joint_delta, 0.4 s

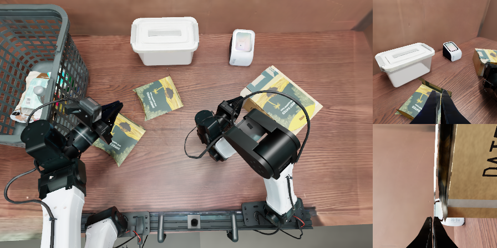R joints 36 124 39 65 84 106, 375 -188 97, 68 -74 -1, -2 -1 -100, 1. L joints 17 56 32 8 58 12, 306 189 266, 73 -66 -14, -67 -74 1, 0. Camera 60 29 792, 33 -3 -94, -8 -100 0

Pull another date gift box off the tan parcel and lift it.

R501493501495501502499
